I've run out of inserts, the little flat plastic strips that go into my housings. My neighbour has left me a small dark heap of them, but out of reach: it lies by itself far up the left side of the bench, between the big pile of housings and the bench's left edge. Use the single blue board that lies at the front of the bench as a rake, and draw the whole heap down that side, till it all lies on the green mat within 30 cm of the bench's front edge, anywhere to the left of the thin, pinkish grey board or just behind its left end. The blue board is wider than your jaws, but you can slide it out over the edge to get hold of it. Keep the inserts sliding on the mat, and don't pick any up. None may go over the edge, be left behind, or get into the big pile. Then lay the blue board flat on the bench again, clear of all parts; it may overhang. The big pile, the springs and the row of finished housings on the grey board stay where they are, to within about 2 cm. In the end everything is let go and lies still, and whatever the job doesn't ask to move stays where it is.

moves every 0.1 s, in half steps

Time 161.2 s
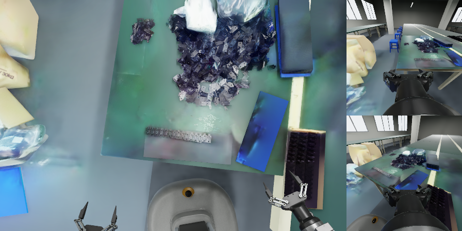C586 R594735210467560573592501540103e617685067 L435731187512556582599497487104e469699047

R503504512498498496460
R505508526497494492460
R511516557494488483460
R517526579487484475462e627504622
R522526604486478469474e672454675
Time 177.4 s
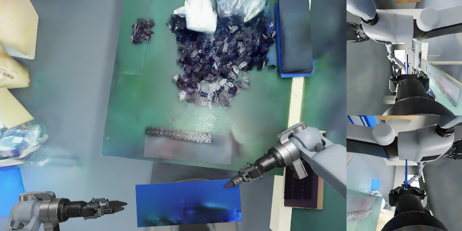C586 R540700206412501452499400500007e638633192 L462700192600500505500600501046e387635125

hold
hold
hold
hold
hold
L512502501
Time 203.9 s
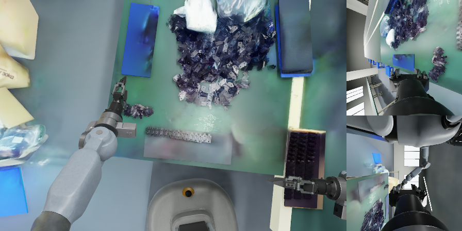C586 R577700211401500511500400500045e663641136 L454737297511568573490574433066e432616186

hold
hold
hold
hold
hold
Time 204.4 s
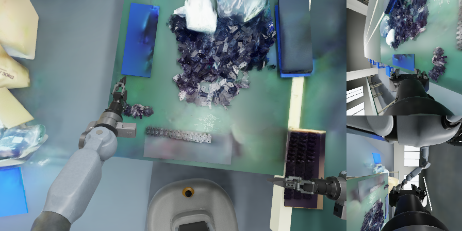C586 R577700211401500511500400500045e663641136 L454737297511568573490574433066e432616186

done
